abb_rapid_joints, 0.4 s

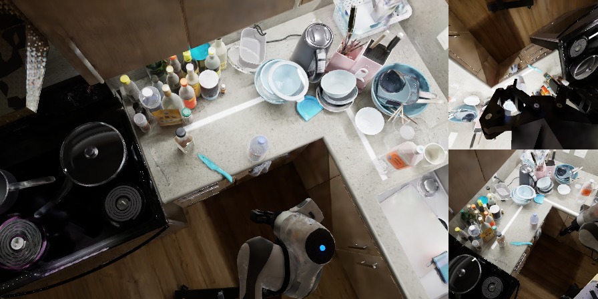R joints -5 -19 -16 -133 10 125 -14, 478 -142 428, 24 15 -96, 17 97 20, 83. Camera 444 6 1464, 23 -2 -97, -7 -100 1
MoveAbsJ [-4.5,-19.4,-16.4,-133.2,10.3,125.0,-13.8], vmax, fine, tool0;
g_MoveTo 82.9;

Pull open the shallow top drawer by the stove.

MoveAbsJ [-0.8,-15.8,-19.7,-140.2,23.7,135.9,-18.6], vmax, fine, tool0;
g_MoveTo 74.7;
